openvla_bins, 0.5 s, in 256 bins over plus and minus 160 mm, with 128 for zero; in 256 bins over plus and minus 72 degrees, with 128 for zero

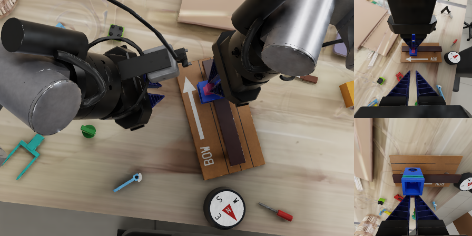R 67 -59 786, -24 19 95, 26 96 -12, 13. L -31 -45 712, 54 -3 84, 27 95 -14, 17. Camera 847, 12 -16 -98

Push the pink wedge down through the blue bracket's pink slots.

128 129 130 128 128 128 0 128 128 128 128 128 128 42
